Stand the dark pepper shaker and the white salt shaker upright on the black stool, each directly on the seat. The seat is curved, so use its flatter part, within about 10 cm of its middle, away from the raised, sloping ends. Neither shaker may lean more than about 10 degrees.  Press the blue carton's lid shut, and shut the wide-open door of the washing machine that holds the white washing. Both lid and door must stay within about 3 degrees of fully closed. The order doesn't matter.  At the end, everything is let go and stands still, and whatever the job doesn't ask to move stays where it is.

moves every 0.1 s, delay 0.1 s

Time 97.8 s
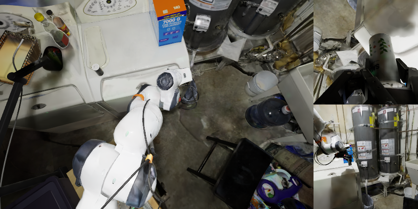C576 R538724344532585542419502558042e474612233

R570508445503512500490
R568511444503512500490
R567514444503513500490
R566517443503513500490
R566519442503512499490
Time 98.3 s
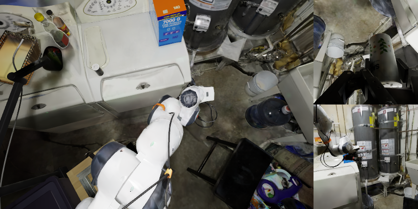C576 R567730322539585535431502572042e484613228

R565520441503512499490
R564521440503512499490
R563521439503512499490
R562521439504512499490
R561521439504512499490
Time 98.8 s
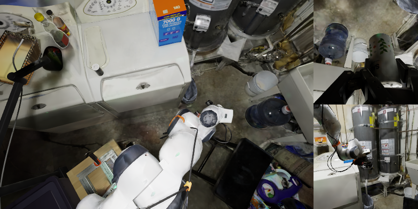C576 R592739295544585527444503583042e496617224

R560521440504511499490
R559521439504511498490
R558521439504511498490
R556522437504511498490
R555523436504511498490
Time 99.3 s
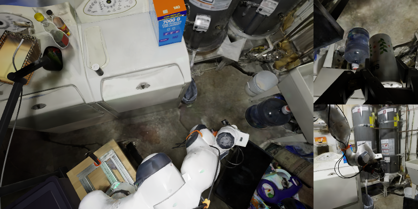C576 R613749267548586519459503591042e508624216

R553523433504511498490
R552523432504511497490
R550523430504510497490
R548523430504510497490
R548523429504510497490
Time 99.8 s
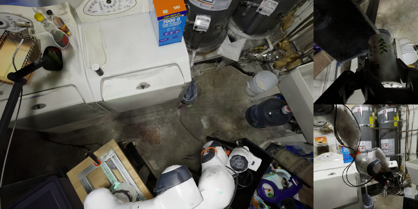C576 R630759237550586511473503596042e520633205

R548523428504510497490
R548523427504510497490
R549524427504510497490
R547527430504509497490
R546531433503509497490
